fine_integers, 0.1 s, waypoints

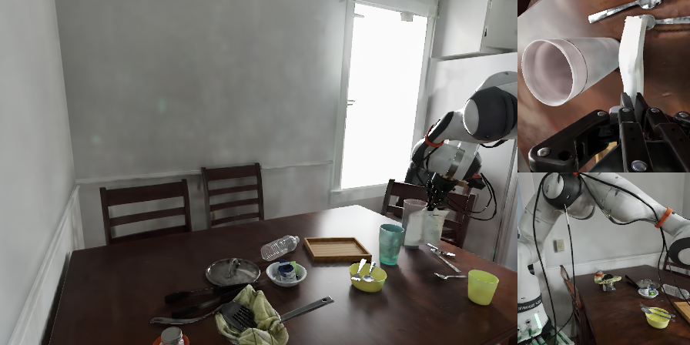R 730 357 212, 37 28 -89, -70 -55 -46, 9. Camera -562 178 581, 77 61 -22, 62 -78 2
72972,35688,21244,-24248,11866,-2989,862

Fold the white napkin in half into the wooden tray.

73226,35542,30995,-24576,11636,-2721,10
